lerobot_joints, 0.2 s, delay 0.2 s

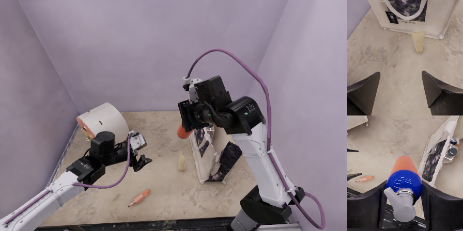R joints 33 95 136 -81 8 7, 310 -124 399, 70 29 -65, 39 -92 0, 54. L joints -31 68 54 -8 28 22, 288 53 241, 45 -82 -34, -89 -41 -18, 77. Camera -86 -33 839, 70 -5 -71, -5 -100 2
{"right_j1.pos": 33.3, "right_j2.pos": 95.5, "right_j3.pos": 135.9, "right_j4.pos": -80.9, "right_j5.pos": 8.0, "right_j6.pos": 6.8, "right_grip.pos": 63, "left_j1.pos": -31.0, "left_j2.pos": 68.3, "left_j3.pos": 54.0, "left_j4.pos": -8.0, "left_j5.pos": 27.9, "left_j6.pos": 22.2, "left_grip.pos": 89}

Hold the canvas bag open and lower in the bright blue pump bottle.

{"right_j1.pos": 24.9, "right_j2.pos": 90.3, "right_j3.pos": 142.2, "right_j4.pos": -83.5, "right_j5.pos": 8.0, "right_j6.pos": 5.0, "right_grip.pos": 17, "left_j1.pos": -35.8, "left_j2.pos": 80.4, "left_j3.pos": 61.7, "left_j4.pos": -1.4, "left_j5.pos": 34.5, "left_j6.pos": 26.4, "left_grip.pos": 82}
